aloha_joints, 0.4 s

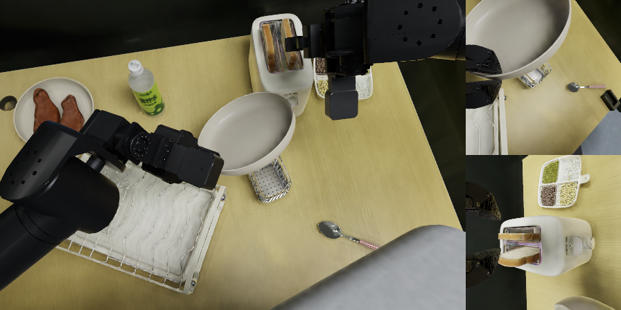R joints 68 -141 -59 -99 35 -11 53, 596 -159 269, 57 -2 -82, 4 100 0, 43. L joints -47 56 -53 -129 -1 27 -74, 361 72 239, -4 -49 -87, -82 52 -26, 7. Camera 171 73 884, 32 -6 -95, -18 -98 0
[-0.815, 0.981, -0.930, -2.250, -0.020, 0.463, -1.294, 0.08, 1.186, -2.460, -1.021, -1.737, 0.603, -0.201, 0.928, 0.47]

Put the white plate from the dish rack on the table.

[-0.968, 0.561, -1.373, -2.259, -0.637, 0.683, -1.387, 0.00, 1.186, -2.460, -1.021, -1.737, 0.603, -0.201, 0.928, 0.47]
